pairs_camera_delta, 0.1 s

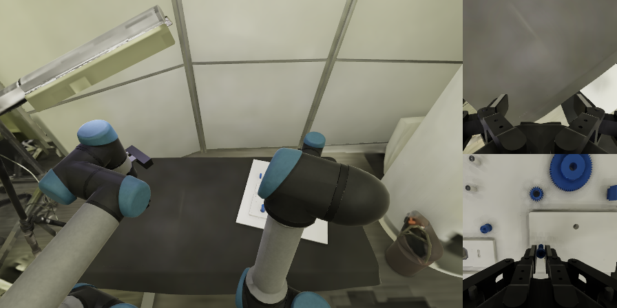R 317 145 1098, 2 69 73, 96 18 -20, 11. L -303 143 771, 4 67 74, 78 44 -44, 85. Camera 970, -2 -69 -72

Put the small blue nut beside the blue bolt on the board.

R: position x=-117 y=+45 z=-30 rotation rx=+0.0 ry=+0.0 rz=+0.0 grip=-11
